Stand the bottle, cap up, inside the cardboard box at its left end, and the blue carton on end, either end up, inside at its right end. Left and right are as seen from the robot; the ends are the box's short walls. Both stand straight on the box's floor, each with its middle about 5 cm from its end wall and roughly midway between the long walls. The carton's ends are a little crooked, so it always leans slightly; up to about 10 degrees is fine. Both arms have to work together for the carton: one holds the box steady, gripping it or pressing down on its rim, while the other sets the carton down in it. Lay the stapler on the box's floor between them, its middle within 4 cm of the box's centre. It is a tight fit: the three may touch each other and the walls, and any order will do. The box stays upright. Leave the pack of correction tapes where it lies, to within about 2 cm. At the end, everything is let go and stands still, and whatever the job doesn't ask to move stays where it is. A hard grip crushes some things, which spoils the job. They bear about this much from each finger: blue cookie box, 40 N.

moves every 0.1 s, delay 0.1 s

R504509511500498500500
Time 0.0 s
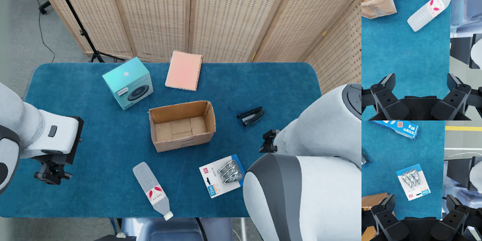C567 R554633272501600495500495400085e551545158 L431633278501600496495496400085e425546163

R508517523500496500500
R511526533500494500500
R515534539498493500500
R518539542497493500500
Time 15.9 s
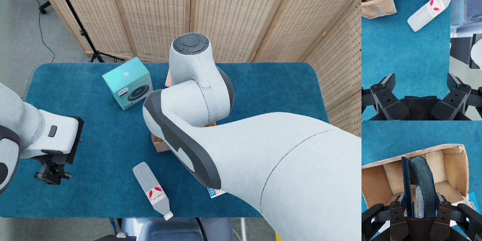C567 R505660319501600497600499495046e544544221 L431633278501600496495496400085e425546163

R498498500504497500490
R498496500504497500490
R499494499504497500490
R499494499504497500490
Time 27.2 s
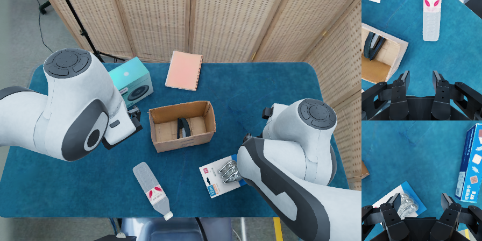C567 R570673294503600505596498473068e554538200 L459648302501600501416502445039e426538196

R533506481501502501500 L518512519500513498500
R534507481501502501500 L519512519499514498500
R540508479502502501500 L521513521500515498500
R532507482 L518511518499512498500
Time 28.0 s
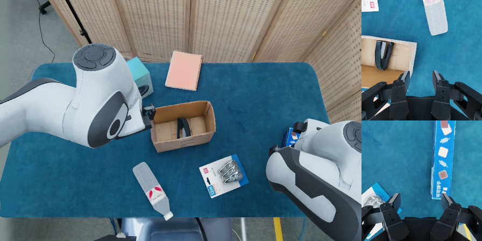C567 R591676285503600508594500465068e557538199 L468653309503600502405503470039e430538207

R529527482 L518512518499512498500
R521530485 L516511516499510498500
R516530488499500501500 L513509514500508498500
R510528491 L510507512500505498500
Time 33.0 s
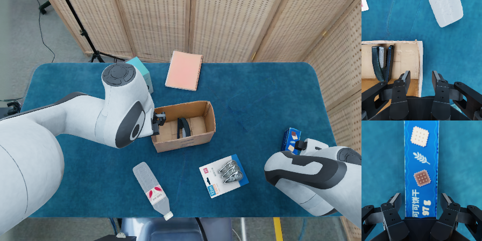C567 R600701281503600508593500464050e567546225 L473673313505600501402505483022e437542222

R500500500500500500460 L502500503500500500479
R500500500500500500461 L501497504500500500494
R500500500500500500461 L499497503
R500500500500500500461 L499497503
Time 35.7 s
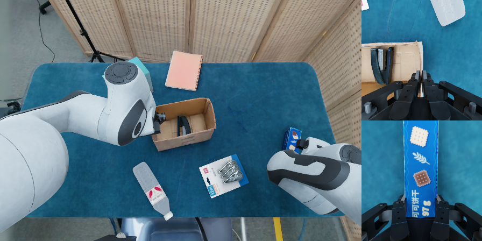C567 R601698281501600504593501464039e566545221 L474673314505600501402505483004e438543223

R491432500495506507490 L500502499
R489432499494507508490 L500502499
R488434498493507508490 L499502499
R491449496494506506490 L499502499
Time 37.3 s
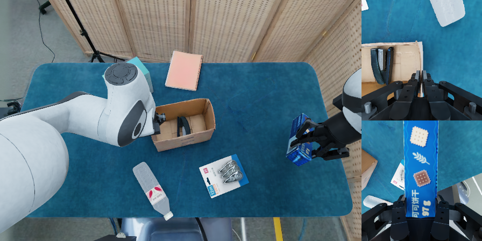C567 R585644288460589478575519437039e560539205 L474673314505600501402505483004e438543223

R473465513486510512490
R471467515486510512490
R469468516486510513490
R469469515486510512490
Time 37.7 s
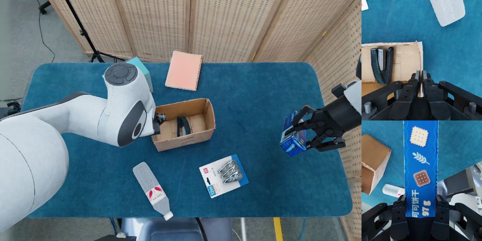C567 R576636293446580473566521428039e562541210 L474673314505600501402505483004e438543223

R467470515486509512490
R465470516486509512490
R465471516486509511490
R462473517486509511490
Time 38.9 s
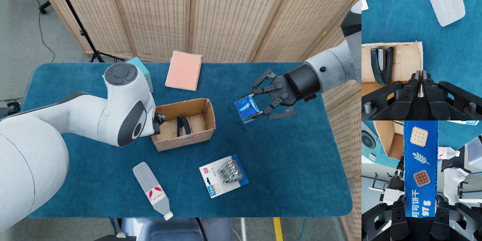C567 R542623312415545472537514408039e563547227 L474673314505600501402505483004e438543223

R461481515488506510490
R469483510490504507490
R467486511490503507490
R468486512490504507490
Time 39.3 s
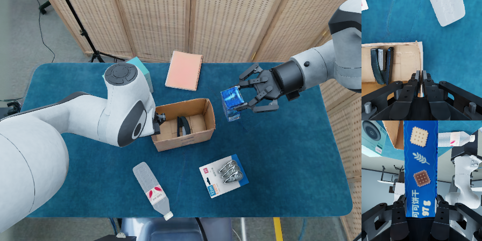C567 R533621316410536475531511406039e563548229 L474673314505600501402505483004e438543223

R468486513490504507490
R471488512491504506490
R479490508493502503490
R482490506494502502490
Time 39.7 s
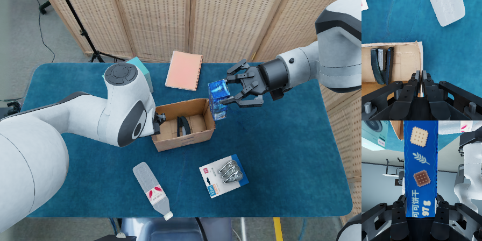C567 R524621321406526477525506403039e562550232 L474673314505600501402505483004e438543223

R484489505495502502490
R485488505495502502490
R486488504495501502490
R487489503495501501490
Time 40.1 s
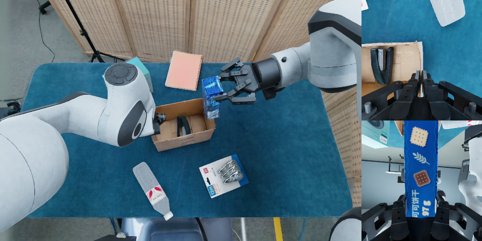C567 R520620323405522479523504403039e562550234 L474673314505600501402505483004e438543223

R487489503495501501490
R487490503496501501490
R487489502496501501490
R490490500496500501490
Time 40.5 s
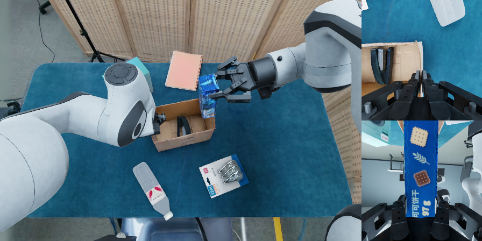C567 R518620324404520480521503402039e561551235 L474673314505600501402505483004e438543223

R492490499496500500490
R494490498497500500490
R495489498497500499490
R495489497497499499490
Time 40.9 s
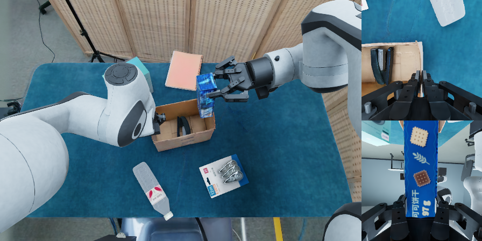C567 R517620325404519480521503402039e561551235 L474673314505600501402505483004e438543223

R495489497497499499490
R496490497
R497491496
R500492496
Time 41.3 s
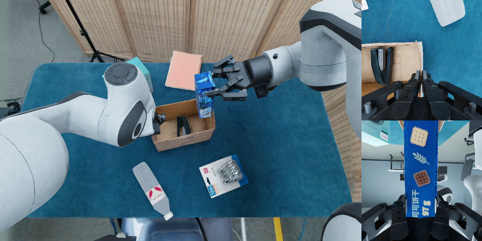C567 R515619325404520479521500402039e561551235 L474673314505600501402505483004e438543223

R502494495
R503496496
R502498496
R501500497
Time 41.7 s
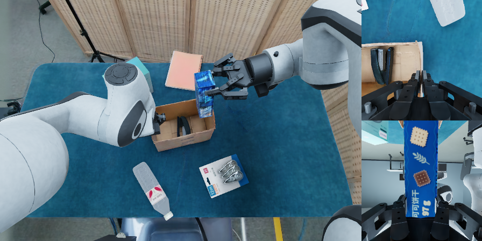C567 R516617325404520479522500402039e561551235 L474673314505600501402505483004e438543223

R499501497
R499502497
R499502497
R499502498
R500501498
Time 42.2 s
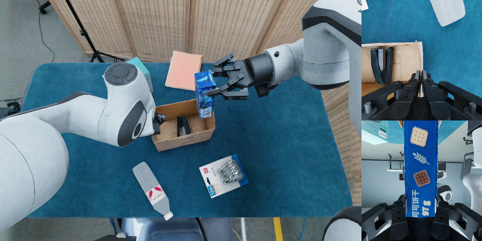C567 R516618324404519478522500402039e561550234 L474673314505600501402505483004e438543223

hold
hold
hold
hold
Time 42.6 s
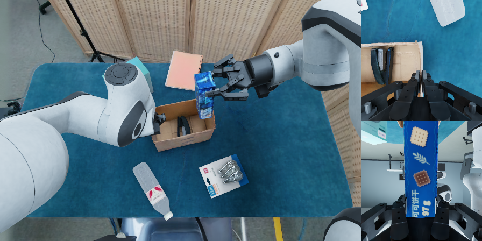C567 R516617324404519479522500402039e561550234 L474673314505600501402505483004e438543223

hold
R500502501
R500502501
R501510503
R501517506501499500490
R501531508
R501544509501497500490
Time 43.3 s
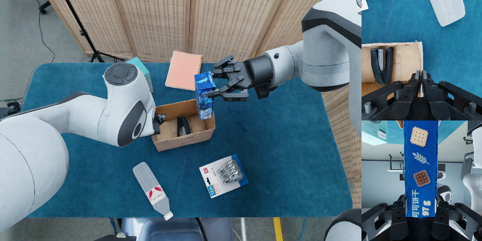C567 R516619324404520479521500402039e561551235 L474673314505600501402505483004e438543223

R501555509501497500490
R500561507501497500490
R500554506501496499490
R500552505501496499490
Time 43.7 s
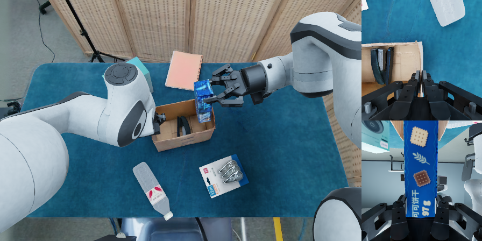C567 R516633325404519480521500402039e561554240 L474673314505600501402505483004e438543223

R500551504501496499490
R500542505501496499490
R500542505501496499490
R501541505502496499490
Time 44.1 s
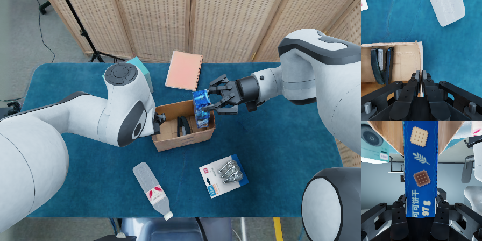C567 R516644325404519479521499402039e562559245 L474673314505600501402505483004e438543223

R501535506502496499490
R500533506502496499490
R500530506502496499490
R500527506502496499490
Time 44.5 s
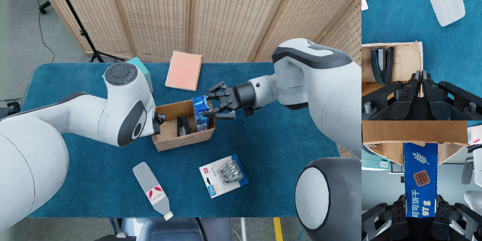C567 R516652325404519480520499402039e562562248 L474673314505600501402505483004e438543223

R500521506502496500490
R500520506502496500490
R500519506502496500490
R500519507502496500490
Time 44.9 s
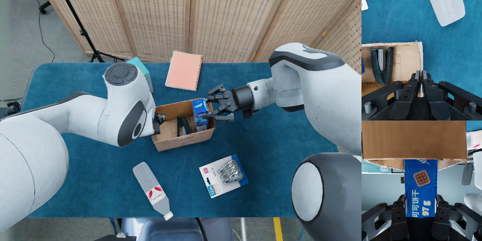C567 R516655324404519480520499402039e562563250 L474673314505600501402505483004e438543223

R500519506502496500490
R499519506501496500490
R499520506501496500490
R499517506502496500490
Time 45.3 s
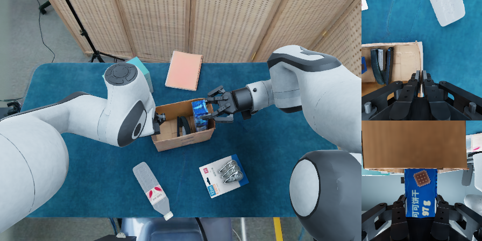C567 R516658324404519480520499402039e563565251 L473673314505600501402505483004e438543223

R500515506502496500490
R500512506502496500490
R500510506502496499490
R500510506502496499490
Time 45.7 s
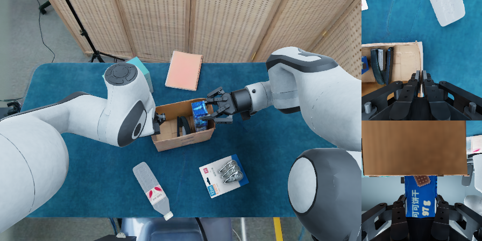C567 R516659325404519480520499402039e563566252 L473673314505600501402505483004e438543223

R500510506502496500490
R500509506501497500490
R500507505
R502505503
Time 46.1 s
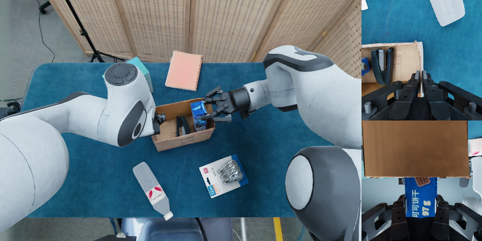C567 R515661325405520477524500403039e563567253 L473674314505600501402505483004e438543223

R503504502
R503504502
R502504502
R501504501
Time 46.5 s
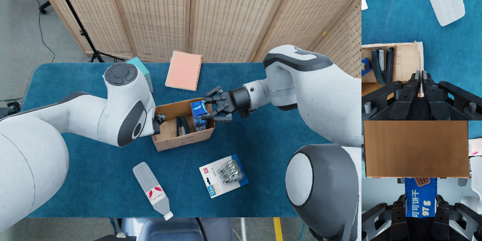C567 R516661326405519476524500403039e563568254 L473674314505600501402505483004e438543224

R501504501
R501504501
R500504501
R500504501
R500504501
R500504501
R500504501
R500504501
R500504501501500499527
R500504501501500499527
R500504501501500499527
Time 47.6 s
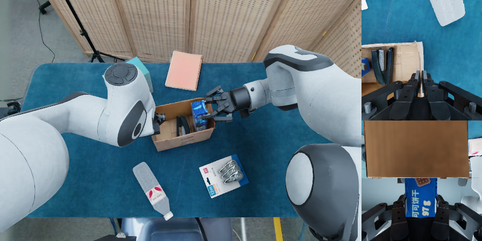C567 R516662326405520477524500403047e564569254 L473674314505600501402505483004e438543224

R499502500500500500519
R498497497499500500506
R498493497
R498492497
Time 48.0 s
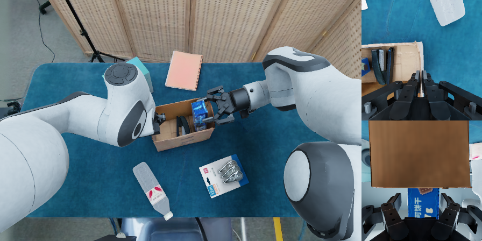C567 R516664327405520477523500403066e564570255 L473674314505600501402505483004e438543223

R498492497
R499492497
R499492497
R500493497
R499495496
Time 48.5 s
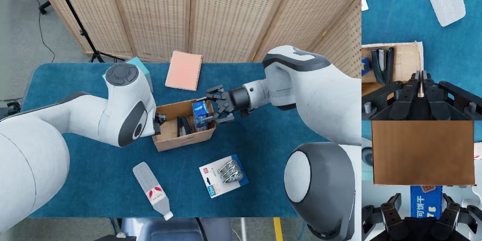C567 R516662327405520477524501403066e564569255 L474674314505600501402505483004e438543223

R505488497 L499499500500499500521
R510481498 L499499500500499500521
R519468500 L499487500500499500527
R527459501 L499476498500499500515
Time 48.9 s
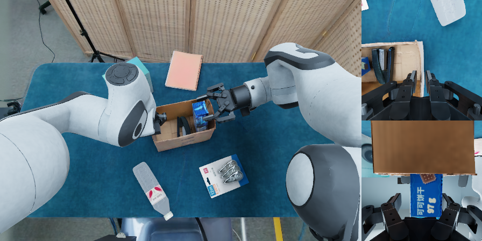C567 R517658327405520476524500403066e564567253 L474673315505600501402505483025e437542223

R535454499500500500505 L499469488501498501512
R540453497500500500505 L499465479503496502506
R540459495500500500510 L500476464506494504515
R539466493500500500506 L502489450508492506510
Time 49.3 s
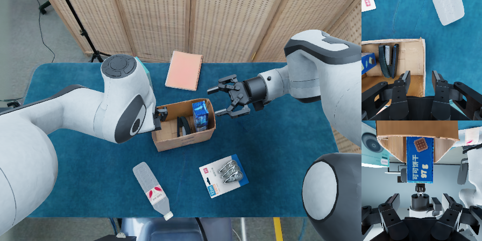C567 R527643326405520477524500403071e566562248 L475664314504600504402505480038e435541217

R530476494500500500505 L501500448507493505509
R524483495 L501509445509493505522
R520487496 L499513446510493505521
R518489497 L499516446511492505520
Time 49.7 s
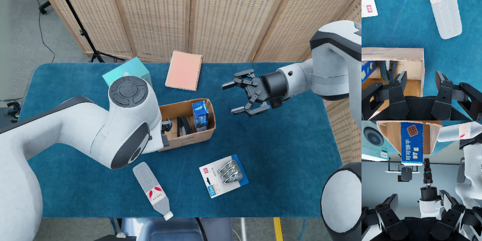C567 R535635324405519477524501403077e568559244 L477664302498599512404501472061e433539207

R514493499 L500516444511492505521
R510496501 L499515444511491505515
R507499502 L498514446512491505514
R505500502 L496513448512491505500
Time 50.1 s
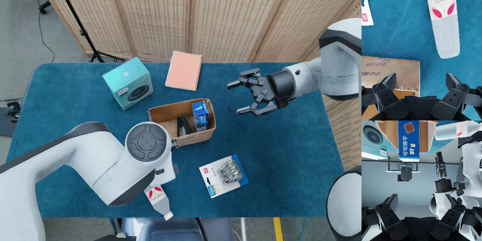C567 R537633323405519477524501403077e569558242 L481669287491598520407499464083e432538199

R505501502 L495513449512491505500
R504501502 L494513450512492505500
R503502502 L494514452513492505500
R502502502 L493514453513492505500
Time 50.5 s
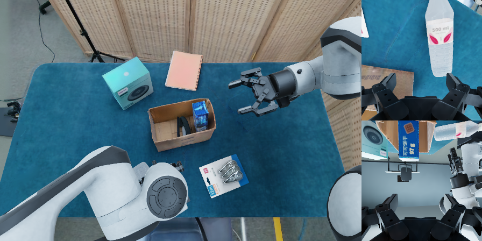C567 R538633323405520477524500403077e569558242 L483673272484594528411498455083e433538190

R501503502 L492514455513492506500
R500503502 L490517461511492506500
R500503502 L489517469510493506500
R500502501 L489517478509495505500
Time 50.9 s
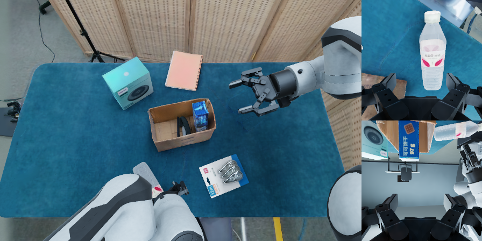C567 R538633323405520477524500403077e569558243 L485678258477590536415499448083e435539184

L489516484507496504500
L489513490504497503500
L490515492502498502500
L491517494e509498518
